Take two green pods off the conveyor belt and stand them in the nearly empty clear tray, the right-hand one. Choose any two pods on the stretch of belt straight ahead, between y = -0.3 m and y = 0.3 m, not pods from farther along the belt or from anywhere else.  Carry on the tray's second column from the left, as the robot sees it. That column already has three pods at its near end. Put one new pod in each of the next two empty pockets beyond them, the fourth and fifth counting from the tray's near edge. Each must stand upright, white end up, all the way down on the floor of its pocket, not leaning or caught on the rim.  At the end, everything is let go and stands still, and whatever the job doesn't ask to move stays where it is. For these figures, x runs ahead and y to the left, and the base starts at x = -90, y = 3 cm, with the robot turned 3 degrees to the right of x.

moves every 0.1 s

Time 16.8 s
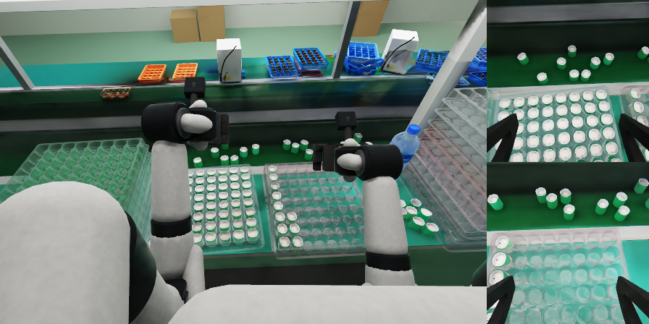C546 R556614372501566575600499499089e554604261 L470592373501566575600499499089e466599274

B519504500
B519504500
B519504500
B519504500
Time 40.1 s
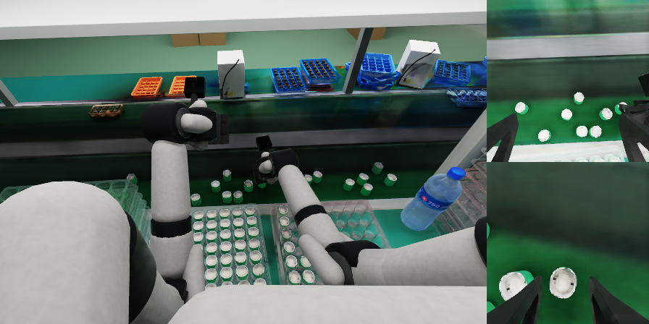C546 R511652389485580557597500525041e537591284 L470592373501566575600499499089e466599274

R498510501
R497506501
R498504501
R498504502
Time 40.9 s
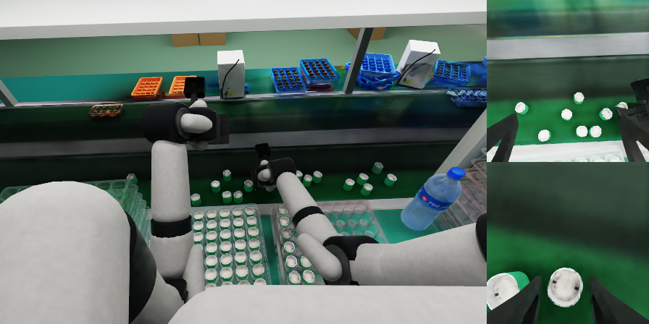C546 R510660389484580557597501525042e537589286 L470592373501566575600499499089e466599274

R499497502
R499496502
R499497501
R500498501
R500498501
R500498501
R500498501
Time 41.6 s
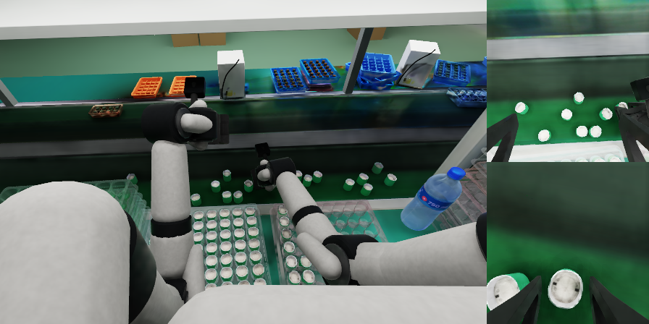C546 R510660389484580558597500525042e537589286 L470592373501566575600499499089e466599274

R500498500
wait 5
R500498501500500500495
R500498501500500500495
R500499500500500500492
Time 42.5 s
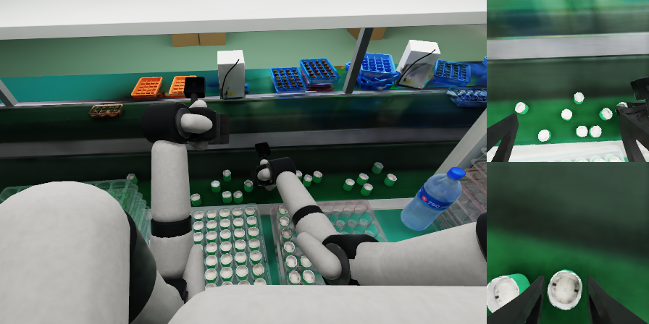C546 R510659389485580558597500525037e536589286 L470592373501566575600499499089e466599274

R500499500500500500492
R500499500500500500492
R500499499500500500492
R500499500500500500492
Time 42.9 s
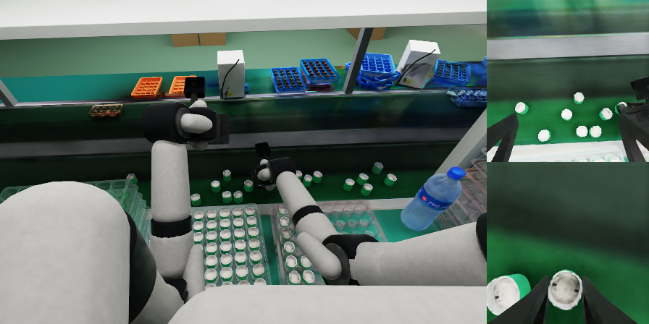C546 R510659389485580558597500525028e536589286 L470592373501566575600499499089e466599274

R499498501500500500495
R499499500500500500495
R499490499499500500506
R500480499
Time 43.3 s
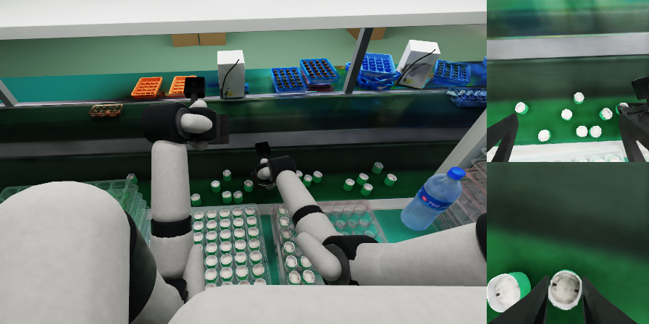C546 R510657389485581557597500525028e537590286 L470592373501566575600499499089e466599274

R500460499
R502451495501499500500
R507464482
R512485469500498501500
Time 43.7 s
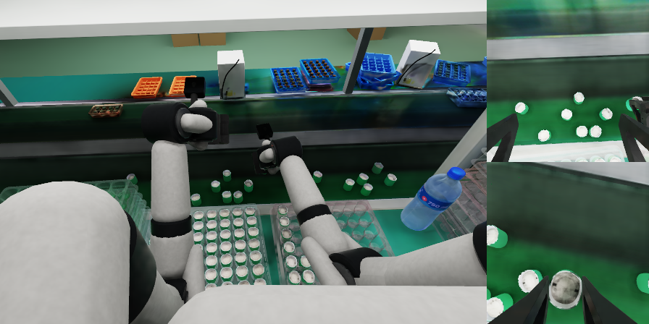C546 R510639388484579560597499526028e538593282 L470592373501566575600499499089e466599274

R514501463497498500500
R514505463497498500500
R510501465
R509500465
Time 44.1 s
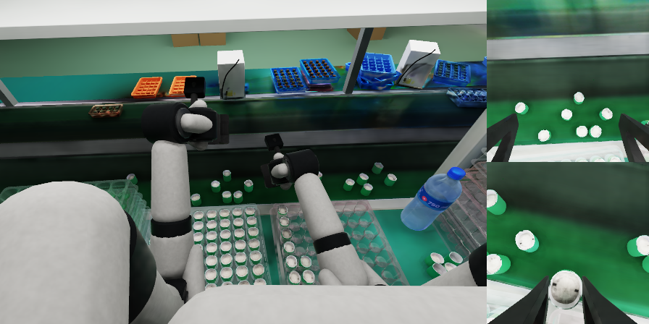C546 R517639373484579559596499527028e545601268 L470592373501566575600499499089e466599274

R511504462499498501500
R511504461
R511503463499497501500
R510503463
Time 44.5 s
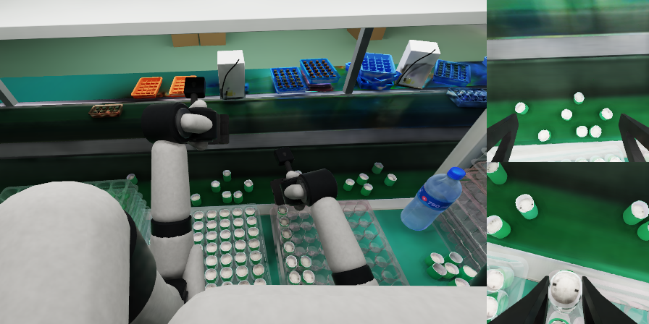C546 R522639361483579559596499528028e551605257 L470592373501566575600499499089e466599274

R511502462
R509502462
R509503462
R510502462
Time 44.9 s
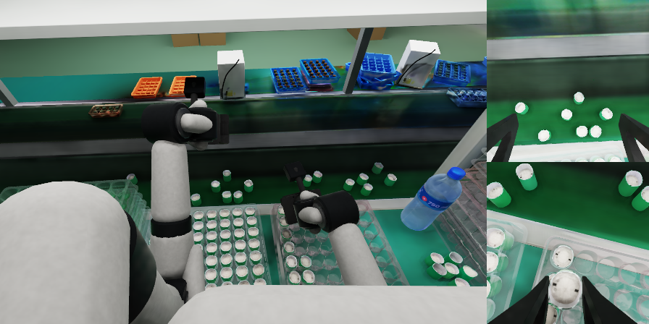C546 R528639346483579559596499529028e557607243 L470592373501566575600499499089e466599274

R510502462
R505502476
R504504480
R506504481
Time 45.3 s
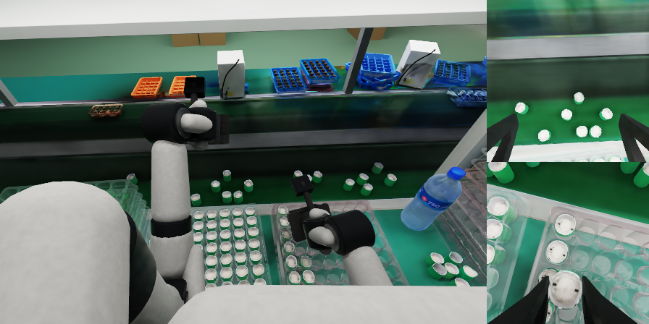C546 R530640336483580558595499530028e561606233 L470592373501566575600499499089e466599274

R507504480
R505505482
R503501487
R507501490
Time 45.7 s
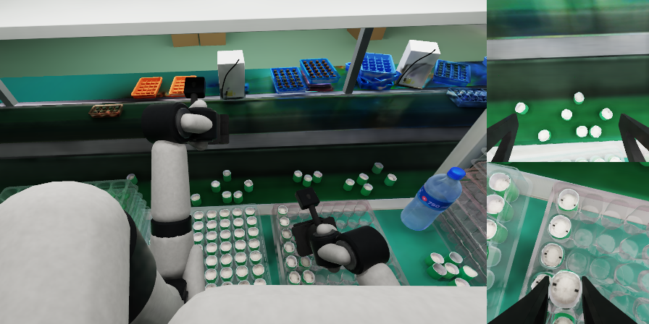C546 R532643328481580556595501530028e567604228 L470592373501566575600499499089e466599274

R506499494
R505499497
R503500497
R503501496
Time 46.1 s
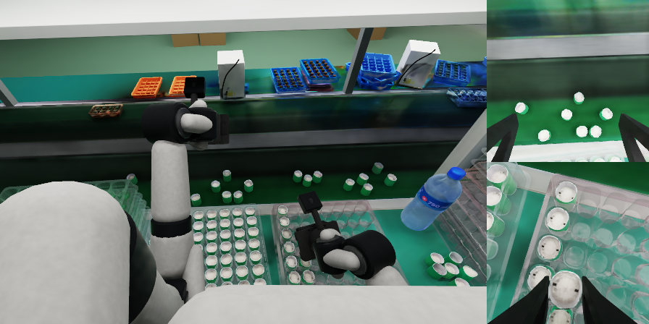C546 R533643327481580557595500531028e573603227 L470592373501566575600499499089e466599274

R503502495
R503501497
R502499499
R501497501
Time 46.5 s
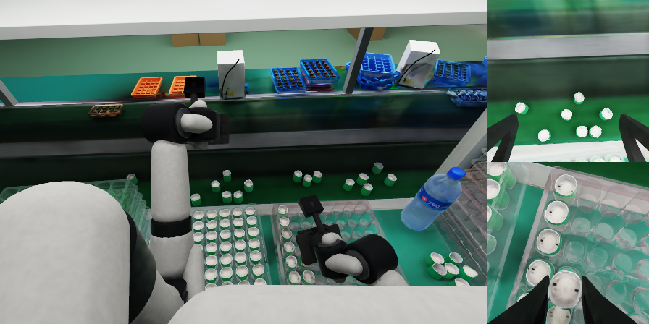C546 R533644325482580557595500531028e574602226 L470592373501566575600499499089e466599274

R501497501
R501497502
R501497502
R500498501
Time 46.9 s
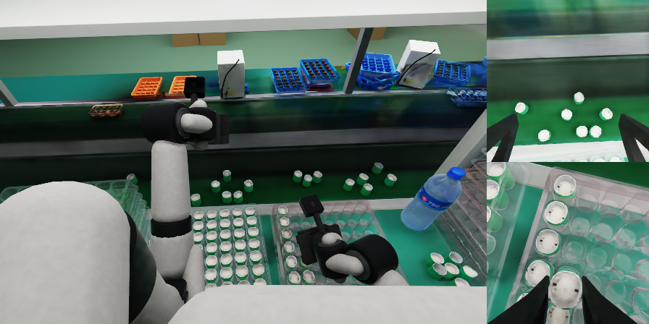C546 R534644325482580557595500530028e575602226 L470592373501566575600499499089e466599274

R500498501
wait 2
R500501499
R500504499
R500510499
R500516499e486502493
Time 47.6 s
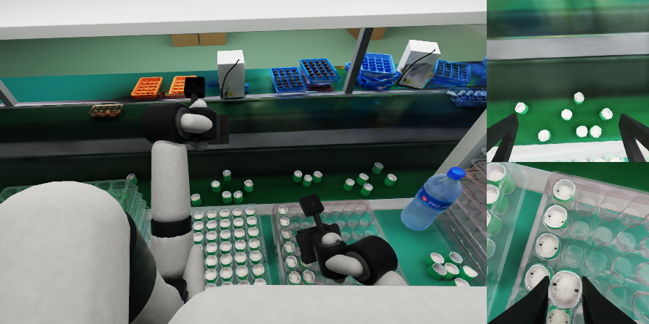C546 R534645326482579559595500530028e574602226 L470592373501566575600499499089e466599274

R500520498e483503492
R497517497
R499514499
R500511500
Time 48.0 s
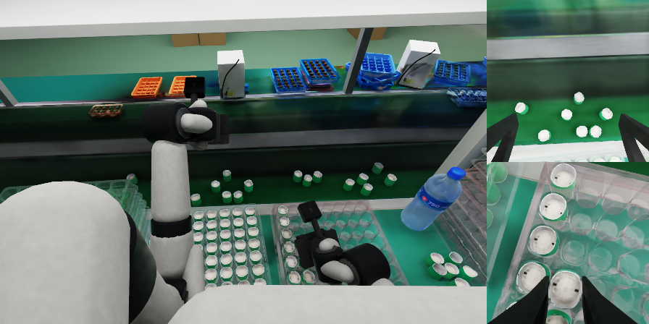C546 R534650326482579558595500530028e571603224 L470592373501566575600499499089e466599274

R500510499e491501497
R499509499e489501496
R498510498
R498511498
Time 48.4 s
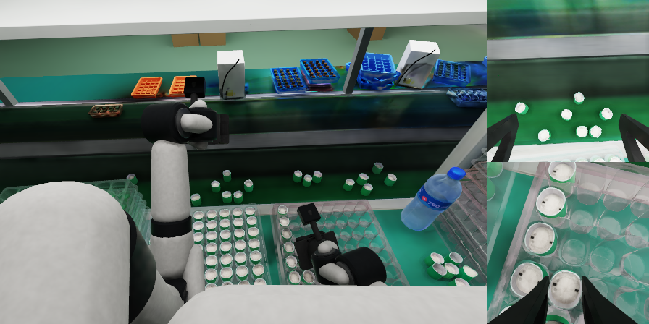C546 R534654326482579558595500530028e569603223 L470592373501566575600499499089e466599274

R499508499
R499505499
R500502499
R500502499
R499502499
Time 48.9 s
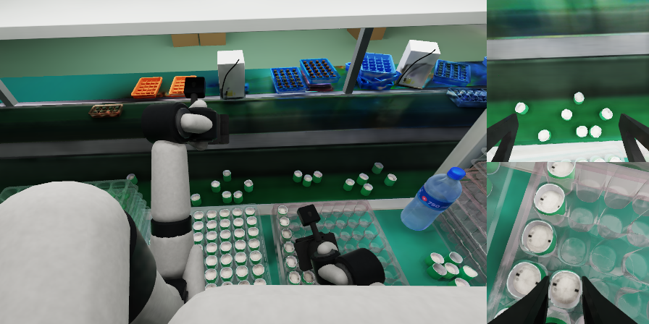C546 R534655326482579558595500530028e569603223 L470592373501566575600499499089e466599274

R499502498
R499501499
hold
hold
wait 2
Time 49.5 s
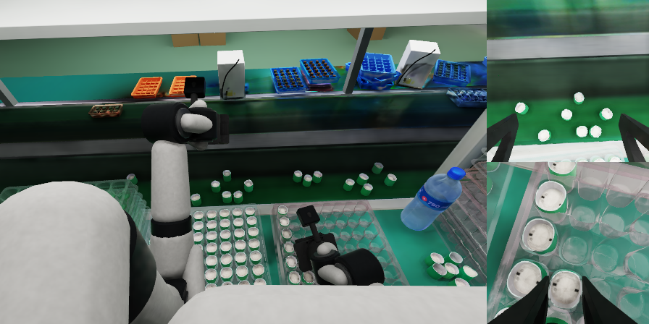C546 R534656326481580557595500530028e568603223 L470592373501566575600499499089e466599274

R500499499499500500514
R499499499499500500506
R499499500
R500500499
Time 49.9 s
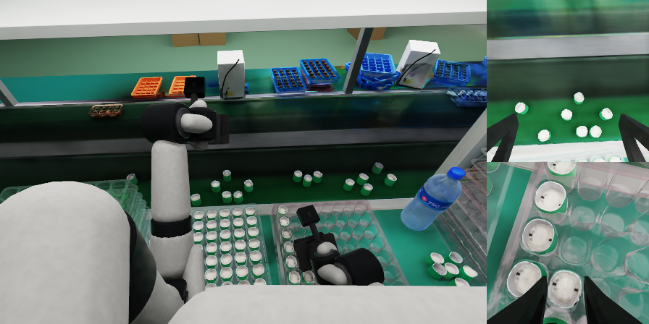C546 R534655326481580557595500530032e568603223 L470592373501566575600499499089e466599274

hold
R500491502
R500481505
R500463508495500498500
R498449510491500497500
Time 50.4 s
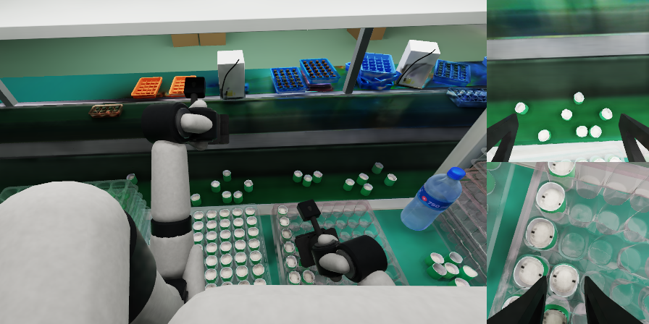C546 R534652325483584551595501531033e568604226 L470592373501566575600499499089e466599274

R498459513496500498500
R499481510
hold
R499500498
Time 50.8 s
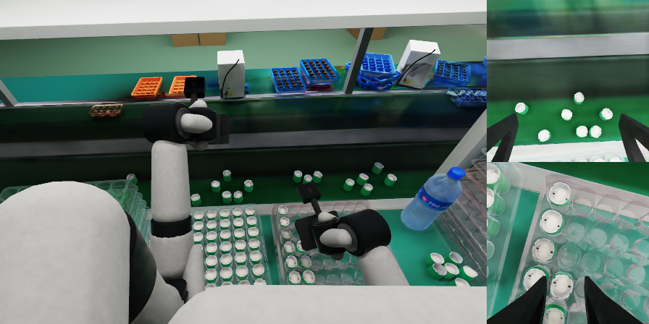C546 R534641330484586549595500530033e566605234 L470592373501566575600499499089e466599274

hold
hold
hold
hold
hold
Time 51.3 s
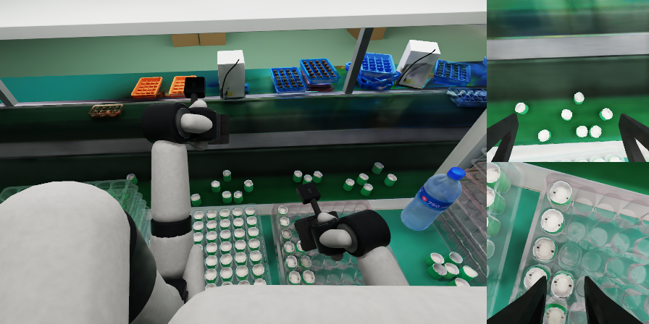C546 R534641329484586549595500530033e566605234 L470592373501566575600499499089e466599274

hold
hold
hold
hold
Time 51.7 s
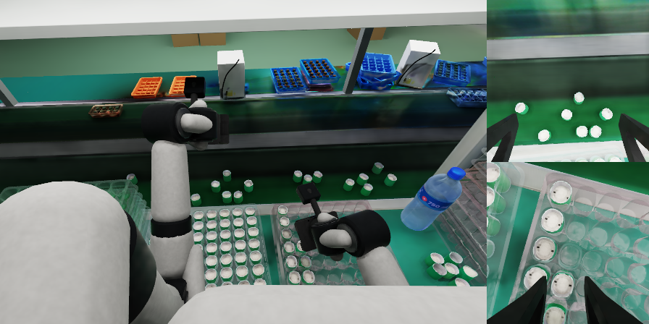C546 R534641329484586549595500530033e566605233 L470592373501566575600499499089e466599274

hold
hold
hold
hold
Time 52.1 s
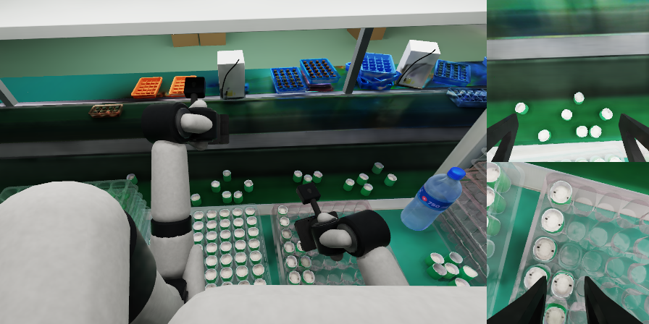C546 R534641329484586549595500530033e566605233 L470592373501566575600499499089e466599274

hold
hold
hold
hold
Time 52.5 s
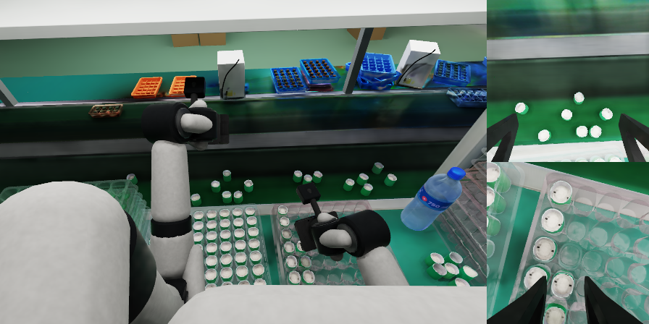C546 R534641329484586549595500530033e566605233 L470592373501566575600499499089e466599274

done
